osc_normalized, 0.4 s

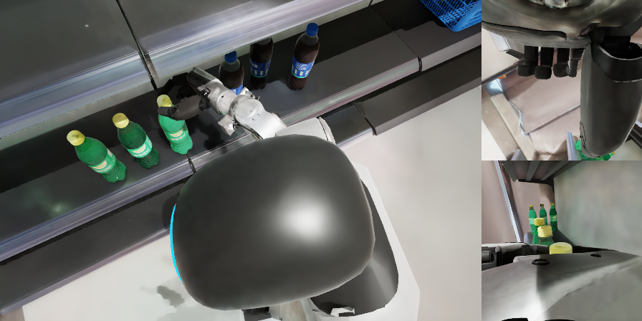R 236 -371 230, 100 0 -4, 0 -100 -5, 27, tips -43 81 193, -44 123 200, -40 77 130, -64 82 125, -80 90 121. L 310 195 156, 84 -52 -15, 54 81 24, 104, tips 6 43 197, 11 170 209, 21 89 128, 40 92 130, 61 100 128. Camera 114 28 785, -6 -38 -92, -99 14 0

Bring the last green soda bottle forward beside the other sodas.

[-0.005, 0.023, 0.000, -0.001, -0.005, 0.017, 0.80, 0.000, 0.000, 0.000, 0.000, 0.000, 0.000, 0.000, 0.000, 0.000, 0.000, 0.000, 0.000, 0.000, 0.000, 0.000, 0.000, 0.000, 0.000, 0.000, 0.000, 0.000, -1.00, 0.000, 0.000, 0.000, 0.000, 0.000, 0.000, 0.000, 0.000, 0.000, 0.000, 0.000, 0.000, 0.000, 0.000, 0.000]
